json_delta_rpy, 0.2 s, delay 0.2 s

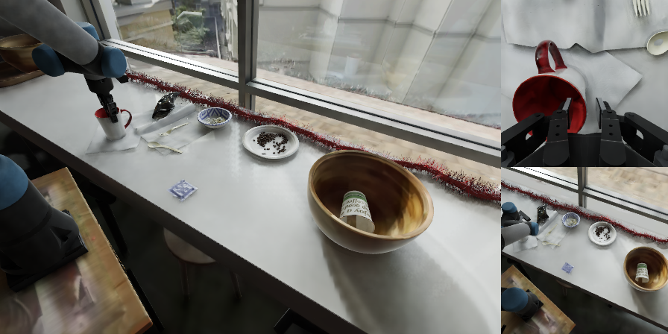R 313 391 111, -3 7 -100, 0 -100 -7, 28. Camera 145 -541 589, 51 54 -67, 74 -67 2

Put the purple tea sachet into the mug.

{"arm": {"position": {"x": -0.2, "y": -0.2, "z": 9.8}, "rotation": {"roll": 0.2, "pitch": -0.1, "yaw": 0.0}, "grip": 1.00}}
